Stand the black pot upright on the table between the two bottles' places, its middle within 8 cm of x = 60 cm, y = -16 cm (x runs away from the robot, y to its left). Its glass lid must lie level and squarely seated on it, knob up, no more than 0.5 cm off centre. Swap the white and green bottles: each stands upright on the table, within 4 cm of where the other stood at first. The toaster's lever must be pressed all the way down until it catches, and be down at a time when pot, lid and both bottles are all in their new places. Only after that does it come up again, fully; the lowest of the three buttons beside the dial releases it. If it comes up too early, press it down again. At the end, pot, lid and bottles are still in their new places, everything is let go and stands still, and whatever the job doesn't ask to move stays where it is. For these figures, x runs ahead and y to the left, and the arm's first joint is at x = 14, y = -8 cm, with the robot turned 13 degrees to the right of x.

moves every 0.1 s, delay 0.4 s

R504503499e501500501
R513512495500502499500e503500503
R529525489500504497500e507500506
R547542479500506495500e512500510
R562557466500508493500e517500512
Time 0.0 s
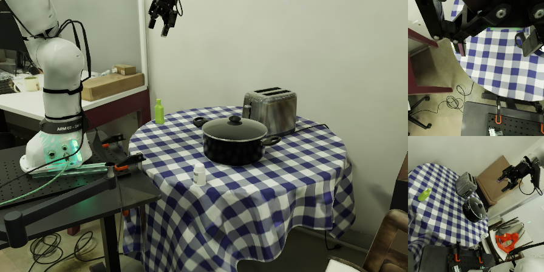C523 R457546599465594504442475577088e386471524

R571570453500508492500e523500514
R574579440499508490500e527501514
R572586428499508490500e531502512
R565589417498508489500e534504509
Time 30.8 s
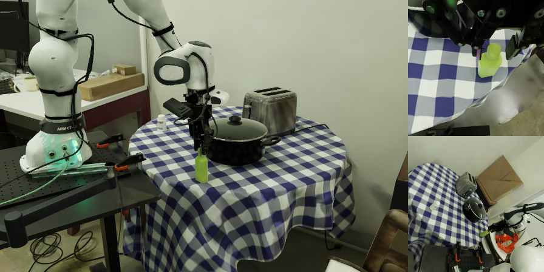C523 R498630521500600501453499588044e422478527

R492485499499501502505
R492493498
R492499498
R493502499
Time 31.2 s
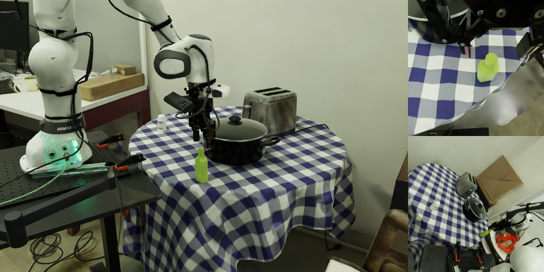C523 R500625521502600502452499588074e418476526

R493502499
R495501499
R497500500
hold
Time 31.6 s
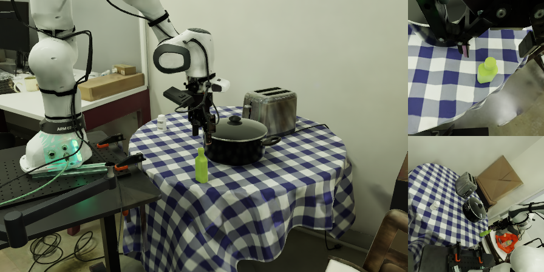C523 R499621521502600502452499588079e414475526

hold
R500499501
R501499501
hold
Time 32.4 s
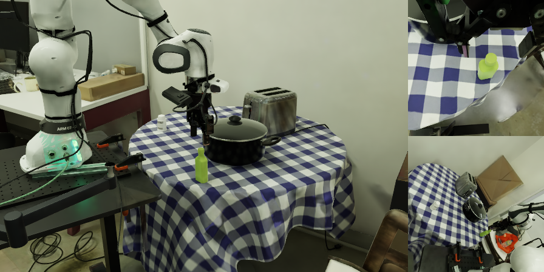C523 R498621521500600501453499588079e414475526

R544484542500497500500e517506512
R566474569499495500500e527511519
R579470593499495500500e537516526
R579471608499495501500e545521530
R570477611500495501500e548524532
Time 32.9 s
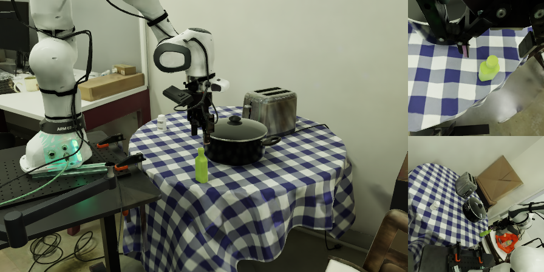C523 R498621522500600501452499588079e414475526

R556485599500496502500e546524530
R541495572500497502500e539522524
R529504540e531518515
R520510516
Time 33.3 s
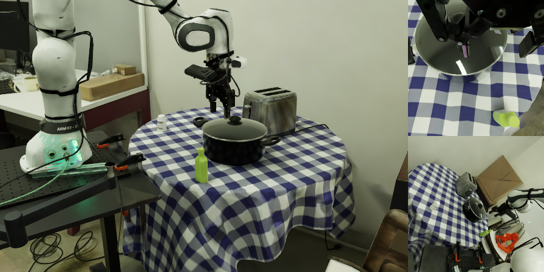C523 R515608545502600501448500585079e417476531

R514512503
R511512501
R509510502
R509509503
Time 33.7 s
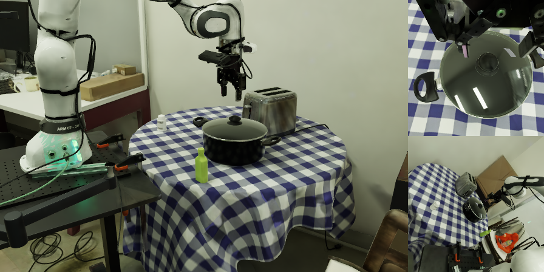C523 R527601571502600501444500583079e424480538

R508509503
R506507503
R504504502
R501501502
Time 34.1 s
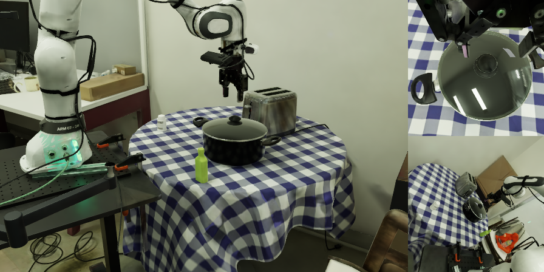C523 R528602571501600501445500583079e426481538

hold
R498497500
R498498499
R498498499
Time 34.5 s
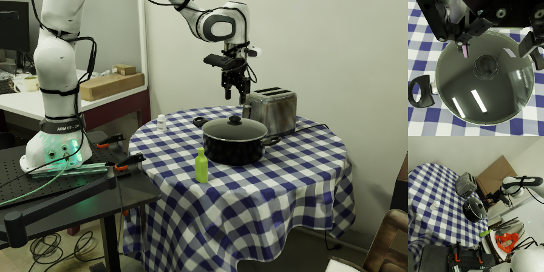C523 R530604572500600501445499583079e429482539

R498498499
R498498499
R498498499
R498498499
R498498499
R497508500
R497519500
R496531501
R498541503
R501543504
R503542505
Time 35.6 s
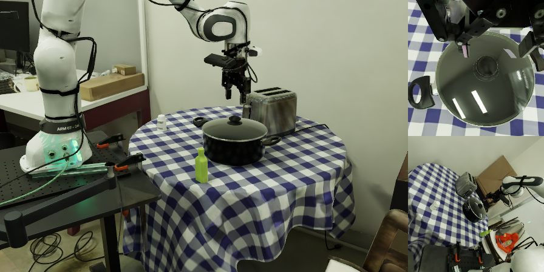C523 R530604572500600501445499583079e430483539

R504533505
R505526505
R505517504
R505511504
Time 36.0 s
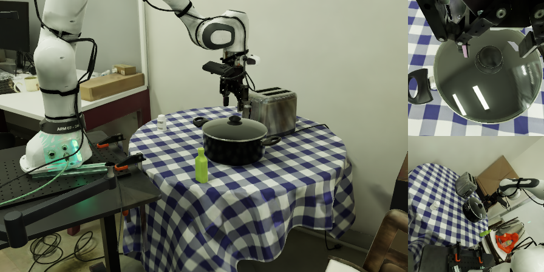C523 R528612572498600500444499583079e432484540

R505508504
R505507504
R505507503
R503507503
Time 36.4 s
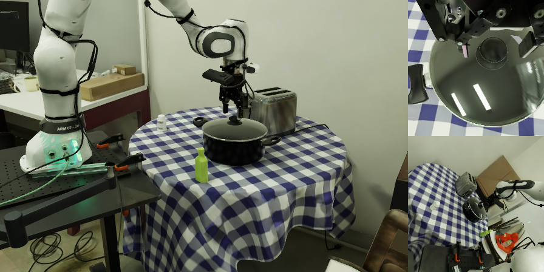C523 R528618572498600500444499583079e435487541

R501507502500501499460
R500504501500501500460
R500502501500501500460
R500499500500501500460
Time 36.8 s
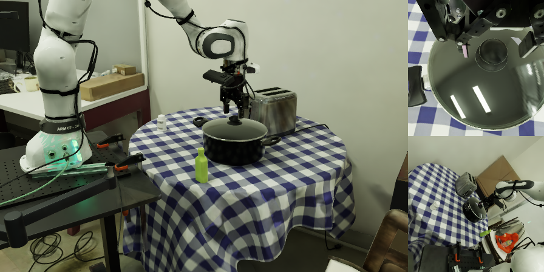C523 R529619573500600501444499583079e436487541

R500498499500500500460
R499499501500500500460
R499499501500500500460
R499499501500500500460
